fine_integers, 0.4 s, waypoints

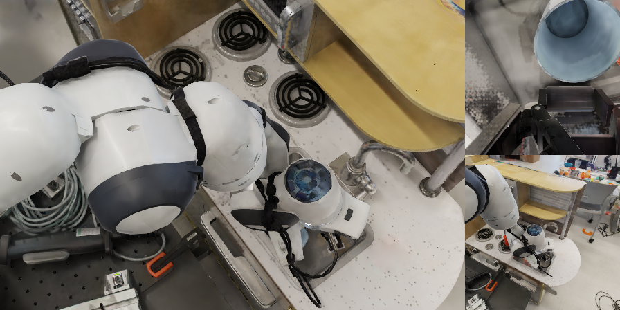R 616 -187 -41, 22 -5 -97, 24 97 0, 54. Camera 267 -369 1144, 22 32 -92, 83 -55 0
61606,-18689,-4098,3582,28950,-402,5356

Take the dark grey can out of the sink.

61679,-18740,-3825,3607,28933,-406,1377
